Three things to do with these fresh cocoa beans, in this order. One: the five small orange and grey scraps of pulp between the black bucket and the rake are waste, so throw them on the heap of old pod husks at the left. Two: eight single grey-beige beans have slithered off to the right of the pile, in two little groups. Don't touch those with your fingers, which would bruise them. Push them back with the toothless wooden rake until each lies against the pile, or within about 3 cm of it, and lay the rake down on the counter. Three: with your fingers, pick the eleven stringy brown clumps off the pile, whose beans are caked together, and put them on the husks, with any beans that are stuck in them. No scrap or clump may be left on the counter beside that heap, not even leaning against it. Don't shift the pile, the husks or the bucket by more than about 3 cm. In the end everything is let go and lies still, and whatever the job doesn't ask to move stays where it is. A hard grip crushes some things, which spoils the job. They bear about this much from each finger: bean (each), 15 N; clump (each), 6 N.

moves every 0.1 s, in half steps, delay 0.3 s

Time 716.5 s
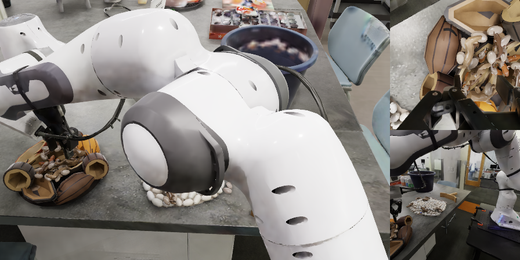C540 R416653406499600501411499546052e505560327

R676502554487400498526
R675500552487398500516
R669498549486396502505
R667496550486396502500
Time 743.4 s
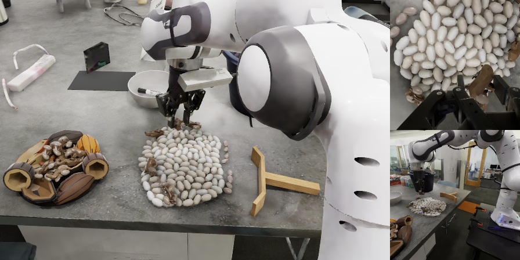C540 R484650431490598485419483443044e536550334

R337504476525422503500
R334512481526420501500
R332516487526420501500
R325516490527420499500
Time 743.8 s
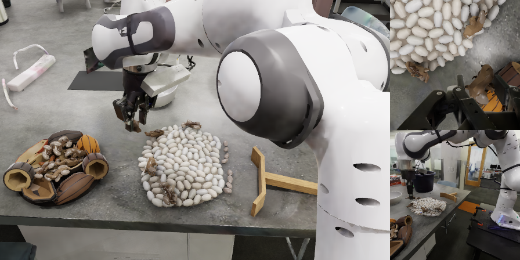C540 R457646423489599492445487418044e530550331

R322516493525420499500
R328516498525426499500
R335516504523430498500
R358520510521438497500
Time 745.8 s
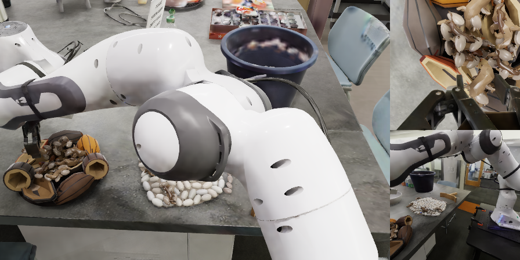C540 R397657410486599509531513406050e503571336

hold
R504498500
R507496499
R505496498
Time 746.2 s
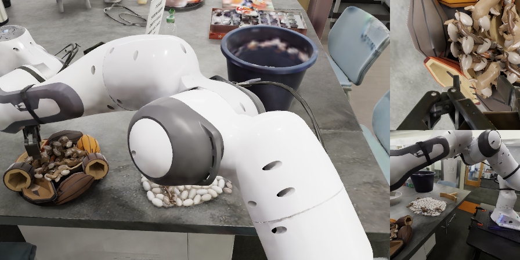C540 R396659412487599511532515406054e502574337

R504498497
R504498497
R502500496
R502498496
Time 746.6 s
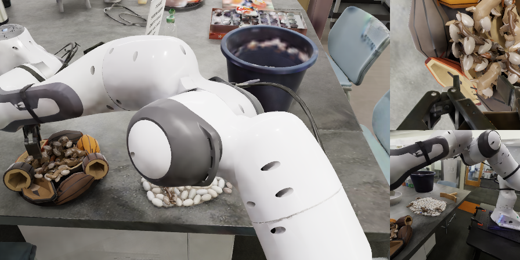C540 R396659413488599511532514406054e502574337

R502498496
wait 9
R507480494
R511462492
R541448479502500501500
R570440469503500499500
R620458453504500500500
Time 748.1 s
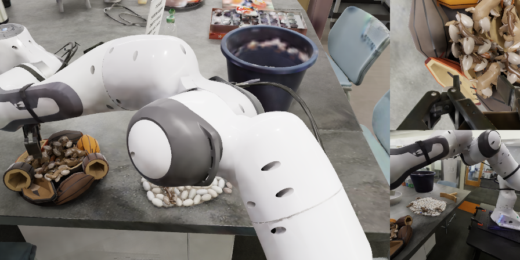C540 R397658413488599511532514406054e502573336

R606474457
R639494444506502501500
R661504430508502502530
R686506420510502502530
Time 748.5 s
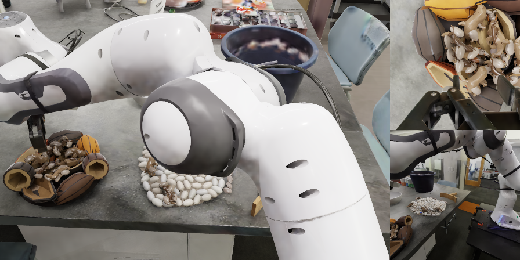C540 R404650410489598513533516407054e508563333

R706502411513502502528
R717502406513502502518
R720504400513502500507
R715502401515502501500
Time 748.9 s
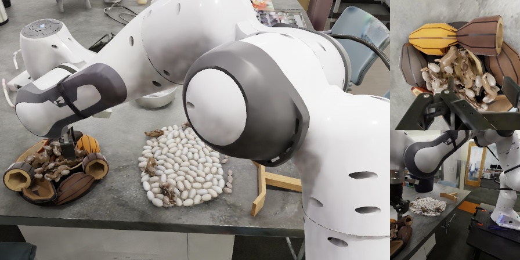C540 R425650405489598517532520407072e521548324

R701492412517502501500
R690486422519502502500
R654486442519500502500
R622488458517500501500
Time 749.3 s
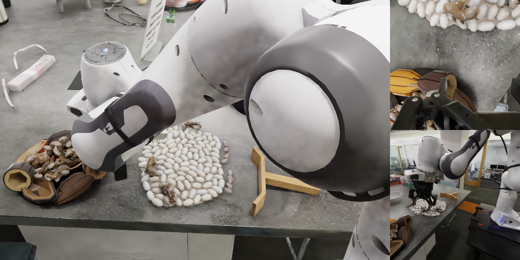C540 R456653392490597521532523408084e533534304

R571510485514500502500
R533532505512498503500
R501540521508498506500
R487542532506498505500
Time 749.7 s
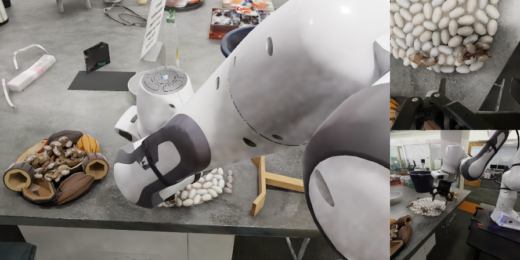C540 R481655382492596526531527409084e538529285

R476528533504498506500
R468516529504500506500
R466504526504500506500
R466494526504502506500
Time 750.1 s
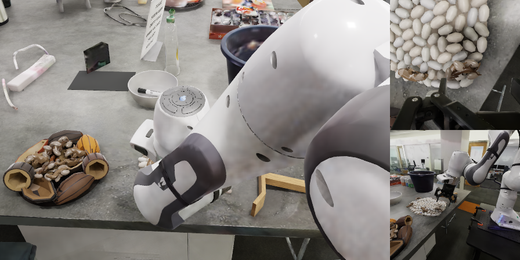C540 R487661381493595529532530410084e539529285

R466490526504502506500
R467490527504502506500
R474494523502500505500
R482500516
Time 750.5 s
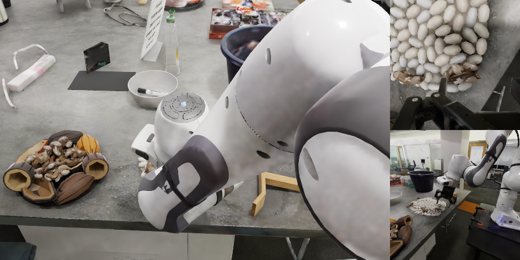C540 R487663381493596529532530410084e538530288

R491502509
R496502503
hold
hold
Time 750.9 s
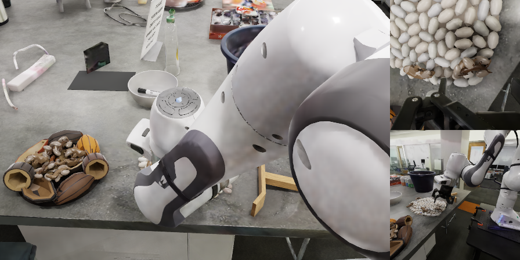C540 R483662384490595530531531410084e538530290

R502498496
R504498497
R504498497
R504498497
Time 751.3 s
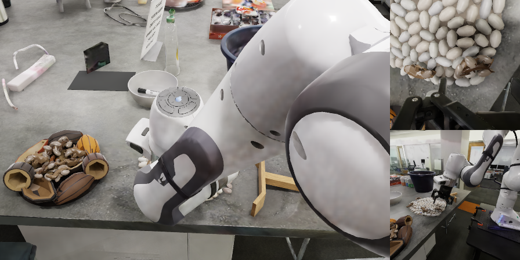C540 R482662385490595529531531410084e538530291

R504498497
R504498497
R504498497
R502510501502500501489
R499524506502500501489
R498542513500502500491
R495560515
R490564517
R483560521497504505500
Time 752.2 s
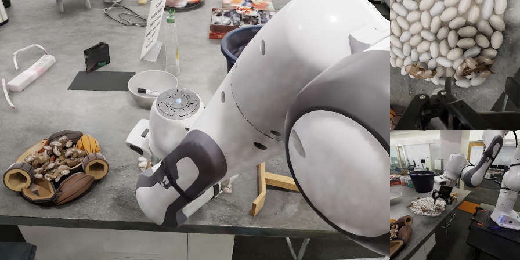C540 R483663385491595531532532411073e538530293

R483542521497504505500
R487528518497504505500
R489516515496504505500
R489508510
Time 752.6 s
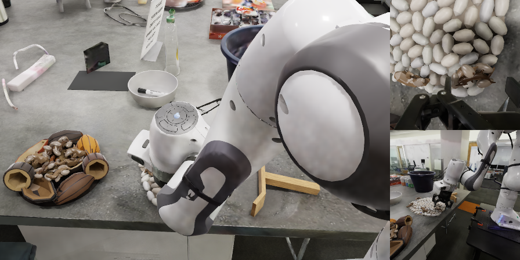C540 R483670386491595531533533411073e538532301

R491506509
R492506507
R493506506
R496506505
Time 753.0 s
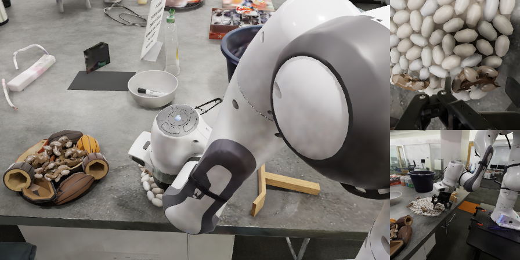C540 R482672387490595531532532411073e539533305

R497504501
hold
hold
hold
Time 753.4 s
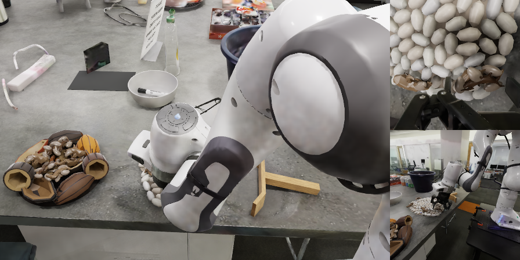C540 R482672388490595530531532410073e539533306

hold
R503498499501498498489
R503498499501498498489
R504498500501498498491
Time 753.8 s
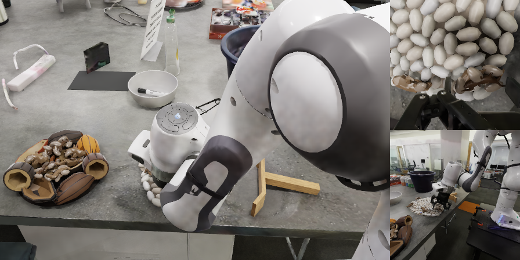C540 R481673388490595530530531410073e539534307

hold
hold
R504498500
R504498500
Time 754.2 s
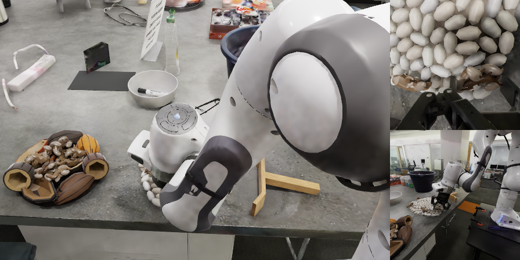C540 R481673388489595530530531410062e539534307

hold
R504498500
R504498500
R504490500
R504482497
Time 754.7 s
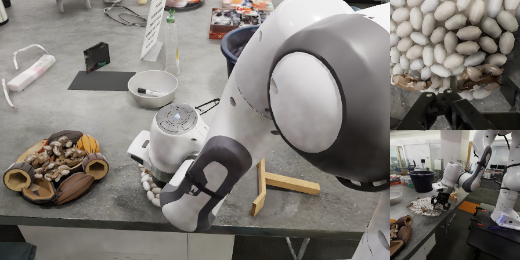C540 R481673388489595530531531410062e539534307

R505458494
R504436486
R507426481
R513422477
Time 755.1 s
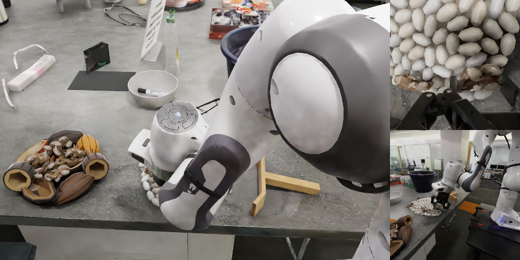C540 R481672389489595530531531410062e538533305

R515438478
R512454479
R509476482
R507490486
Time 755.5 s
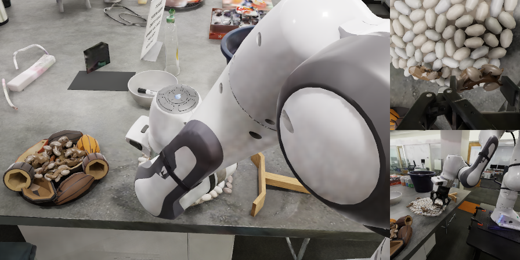C540 R481662388489595529531531410062e538531295

R505500489
R502502492
R501502494
R501500494
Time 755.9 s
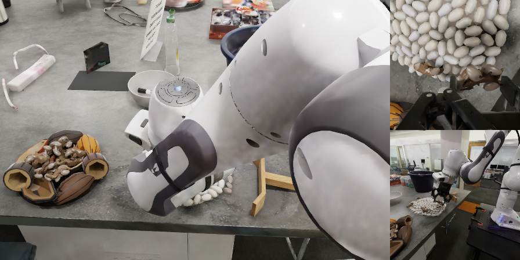C540 R482658387490595530531532411062e538530288

R500500496
R500500496
R499498497
hold
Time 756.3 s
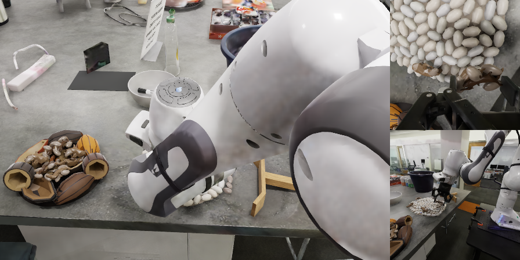C540 R483658386490595530531532410062e538530288

hold
hold
hold
hold
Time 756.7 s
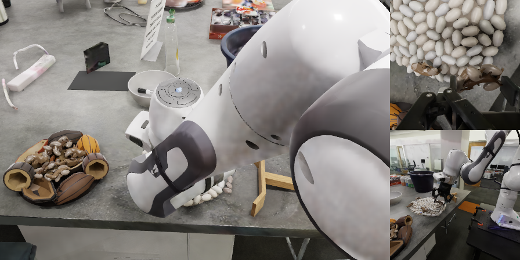C540 R482658386490595530531532410062e538530288

hold
R489494504500504500500
R480488508499506502500
R449474518496514503500
R421460531493522506500
R380458547487540509500
R352464565481554511500
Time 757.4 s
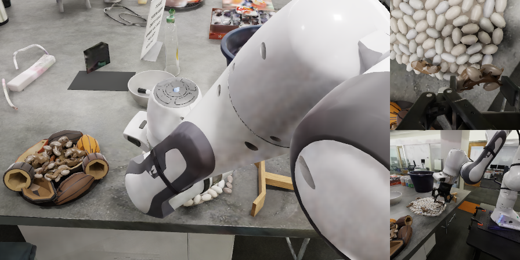C540 R481657385490595530531531410062e537530287

R328484578476568513500
R317504588471574515500
R307522594469578514500
R303532597469580514500
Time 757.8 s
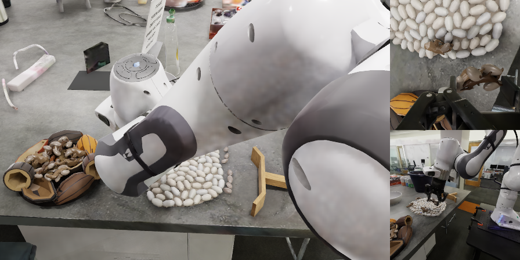C540 R466649388493596527513528405062e535531292

R307538599472580509500
R313542600473580505500
R336544595476574500500
R353544590481568498500
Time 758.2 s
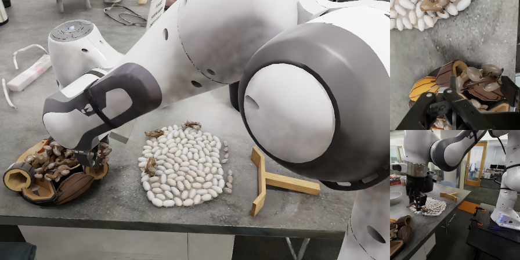C540 R440645395494599516477514404062e529538313

R389552580486558496500
R417558573489550495500
R444572562494536493500
R463582555498524495500
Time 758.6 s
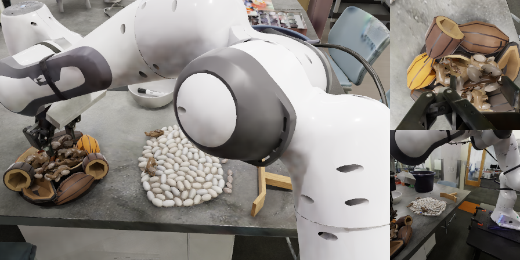C540 R416645402495600504446501416062e516554329

R479582545503516495500
R493578539503512493500
R502562532505510494500
R505548531506510492500
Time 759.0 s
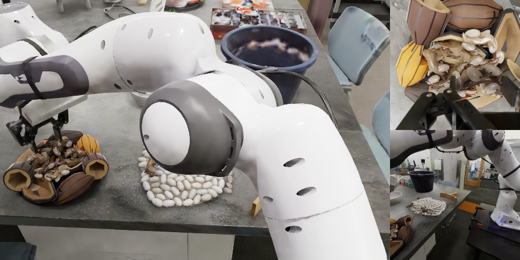C540 R406650407495600500436496424062e506567335

R506538529508510493500
R507534528508510493500
R510536527508508493510
R512538526506508492510
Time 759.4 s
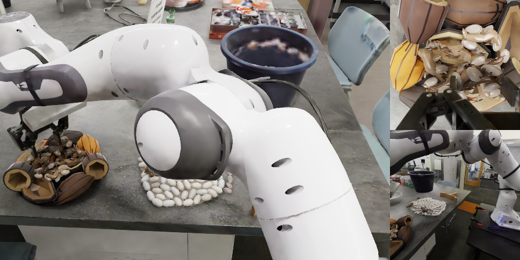C540 R405655408494600498435495424062e504572337

R508534521505506494508
R502526514504504497500
R498512508
R498502504
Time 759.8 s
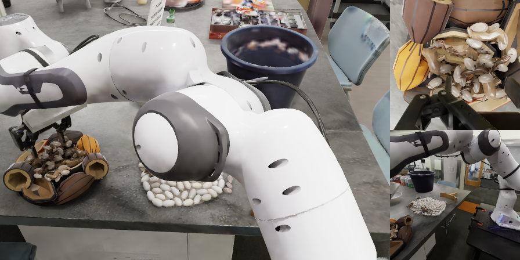C540 R406657410496600500433498426072e503573337

R498494504
R499494502
R500496500
hold
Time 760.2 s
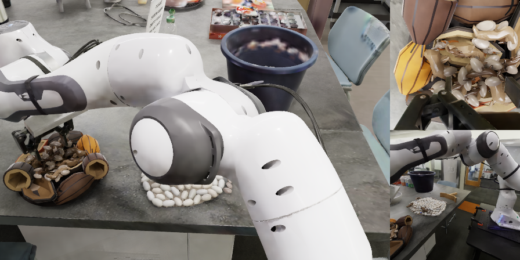C540 R406660411498600501432500427072e502575338

hold
R502500496
R502500496
R504500495
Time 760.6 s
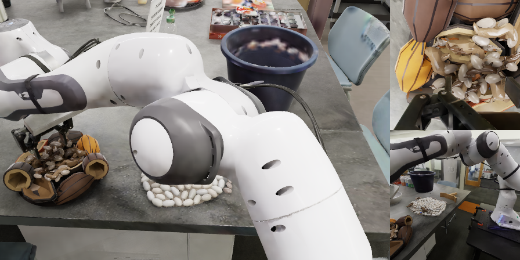C540 R405659412497600502432499427072e502575338

R504500495
R504500495
R504500497
R504498497
R504496497
R503496499
R503496499
R503498499
hold
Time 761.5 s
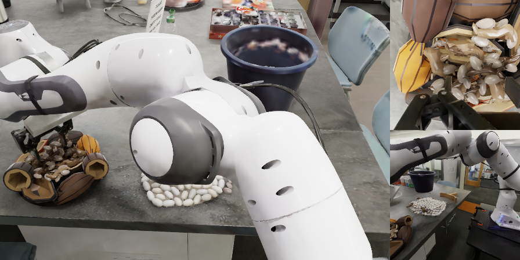C540 R405660411497600502432499427072e502575338

hold
hold
hold
hold
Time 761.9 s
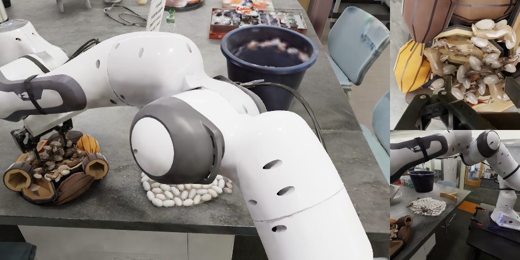C540 R406659411497600502432500426072e502574337

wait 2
R502482501
R504464502
R525444512498510499500
R547432522497518496500
R594448545494538493500
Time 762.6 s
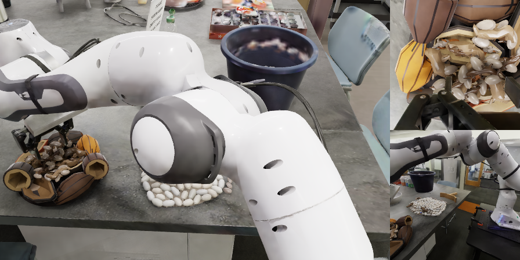C540 R406659412497600502432500427072e503574337

R628466561493556492500
R655488574494568490506
R669500578494572490506
R672504577494574490505
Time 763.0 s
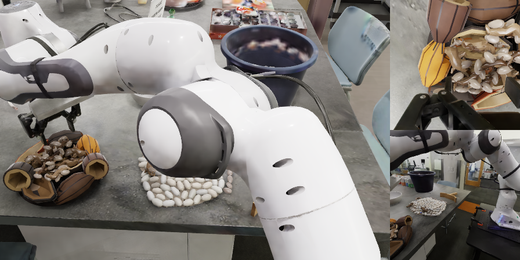C540 R413650417499600504425501434072e506570337

R667502572494574490500
R654500566495572491500
R641498562498568490500
R607504544499558493500
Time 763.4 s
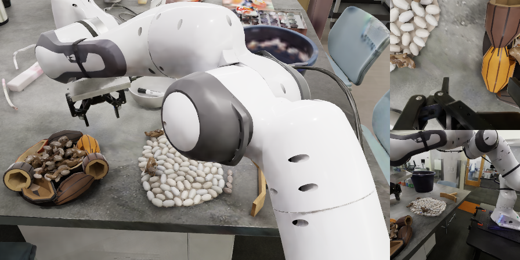C540 R440650433504600502407505464078e514566340

R578510531498548495500
R543534512497532496500
R521556501496520498500
R503566495496510500500
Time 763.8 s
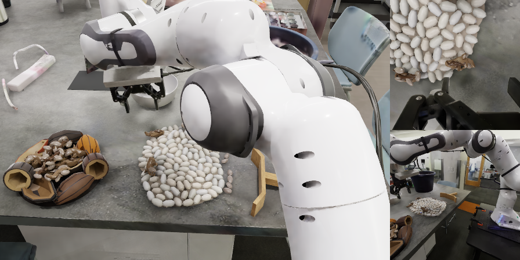C540 R464650445509600501401509496078e520566343

R489566495497506501500
R484548497
R480530500
R481516502
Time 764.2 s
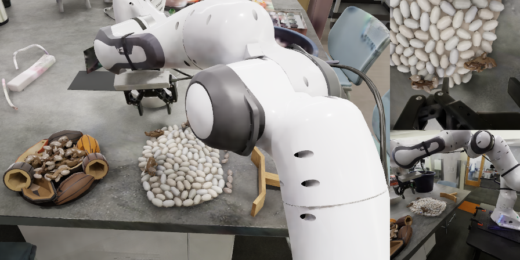C540 R471656446511599500401512505078e522566344

R480510504
R480510504
R481510502
R481508502
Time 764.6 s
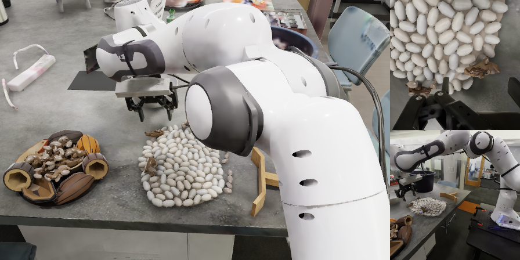C540 R471660446512599499401512505078e522567344

R483508503
R485504504
R489502504
R494500504
hold
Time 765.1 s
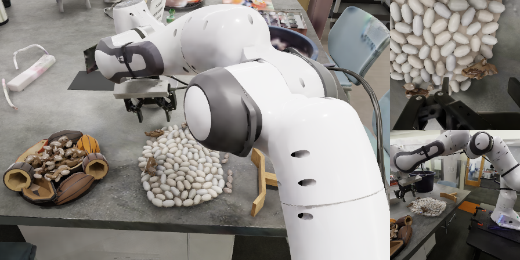C540 R470661446511599499401511506078e521568344

hold
R504498497
R504498495
R504498495
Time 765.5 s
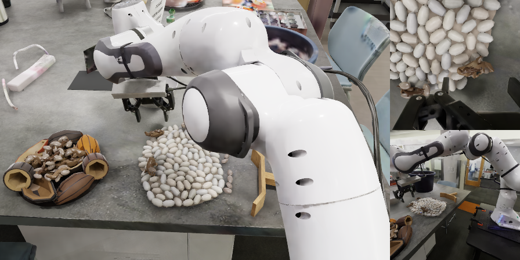C540 R468661447510599500401510507078e521569345

R504498495
R503498495
R502498496
hold
hold
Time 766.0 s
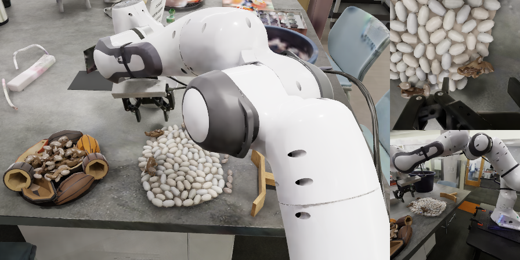C540 R469661447510599499401511507078e521569345

hold
R500508500513496500492
R499520502527494499492
R502528501535492497494
R510528494538490494500
R515516487529492494500
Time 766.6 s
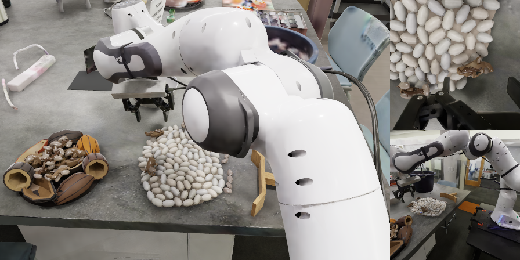C540 R468662447510600501401509507073e521569345

R518502484519496493500
R523506489512498494500
R525516499509498495500
R522528504509498495500
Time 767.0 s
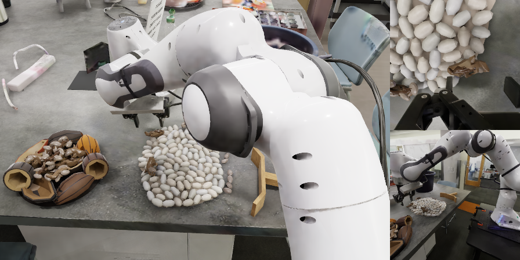C540 R466667448509598515400509504070e521565342

R519536507509498495500
R514528507508498497500
R507520508508498497500
R506512507508498497500
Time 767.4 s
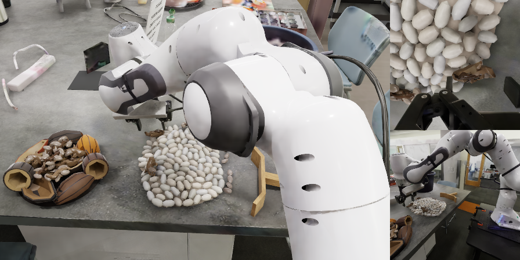C540 R468669447510598516401509504070e521564341

R505506509508498497500
R505504509508498497500
R505504509508498497500
R505506504505500498500
